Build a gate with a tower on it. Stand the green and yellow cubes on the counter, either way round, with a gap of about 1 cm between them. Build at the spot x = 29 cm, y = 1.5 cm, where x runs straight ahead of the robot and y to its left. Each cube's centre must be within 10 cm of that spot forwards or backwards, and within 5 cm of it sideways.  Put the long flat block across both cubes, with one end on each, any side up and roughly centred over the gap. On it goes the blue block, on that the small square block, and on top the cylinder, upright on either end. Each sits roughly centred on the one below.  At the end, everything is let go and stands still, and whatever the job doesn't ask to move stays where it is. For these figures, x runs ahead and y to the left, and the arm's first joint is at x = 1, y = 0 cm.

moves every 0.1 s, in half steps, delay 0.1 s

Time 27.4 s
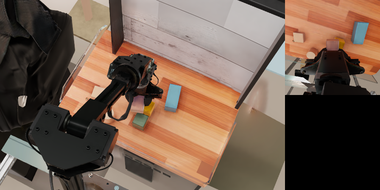C568 R500707327499600499403499526029

R510522475500534500490
R505522487500514502490
R503514495500506502490
R503506495
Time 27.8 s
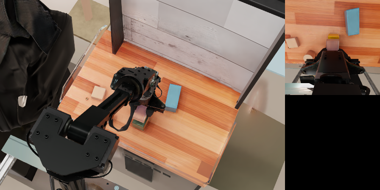C568 R501710324500600500408500539029

hold
hold
hold
hold
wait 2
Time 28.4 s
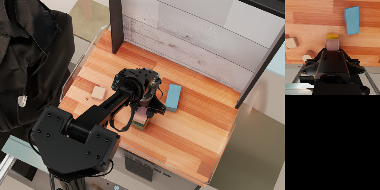C568 R502710324500600500408500540029

hold
R500504502
R500508502
R500512502
R500512500
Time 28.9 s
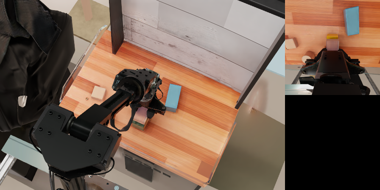C568 R502712324500600500408500540029

R498510500498502500490
R498508500
hold
hold
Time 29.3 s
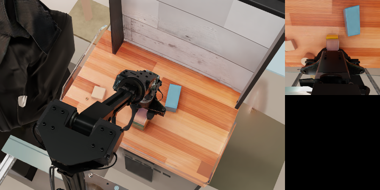C568 R502713324500600500409500542029

R498500500500498500515
R498500500500498500515
R500500500500500500511
hold
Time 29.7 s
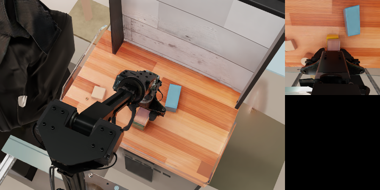C568 R502713324500600500409500542042

R500484502502498500500
R501468506
R508454508502494498500
R516448510503490497500
R534464522503486497507
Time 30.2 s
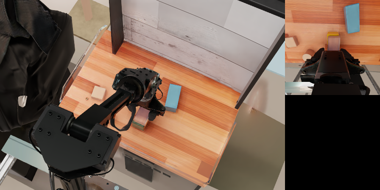C568 R502708324498600498408499539042

R551482530500484498507
R564496533498484500507
R568506534498482500500
R562520532500484498500
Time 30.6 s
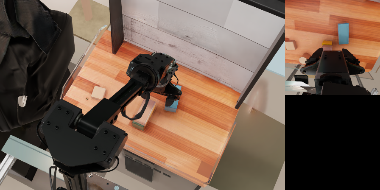C568 R513705331499600500404499527050

R554530526500488498500
R530530511498492500500
R513526499
R505512497
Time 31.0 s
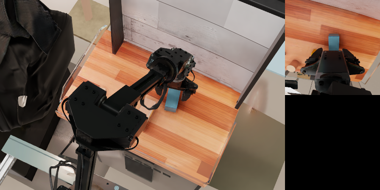C568 R519711335500600500402500522050

R504502499
hold
hold
hold
